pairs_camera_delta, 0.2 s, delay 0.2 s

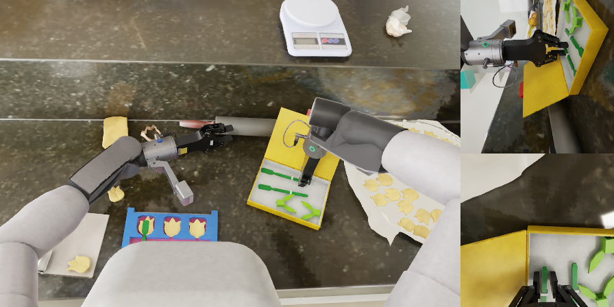R 188 69 983, -8 56 82, -31 77 -56, 13. L -8 -50 960, 92 -26 28, -9 56 82, 29. Camera 846, 9 -56 -82

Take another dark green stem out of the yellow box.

R: position x=+0 y=-5 z=-8 rotation rx=-0.3 ry=-0.3 rz=+0.1 grip=-13 | L: position x=+0 y=+0 z=-1 rotation rx=-0.5 ry=+0.2 rz=-0.1 grip=+1
